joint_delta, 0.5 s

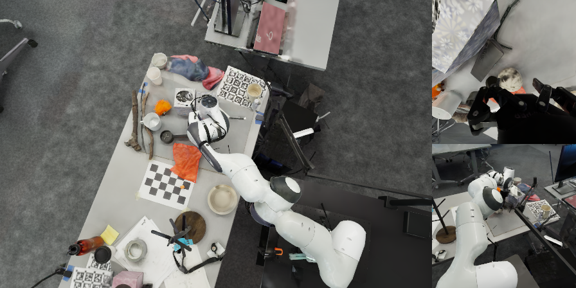R joints -13 70 -44 -54 53 104 -111, 651 -410 87, 5 18 -98, -86 51 5, 87. Camera 503 -60 1437, 6 -23 -97, -97 -23 0

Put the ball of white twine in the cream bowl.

R506534450534573483450501
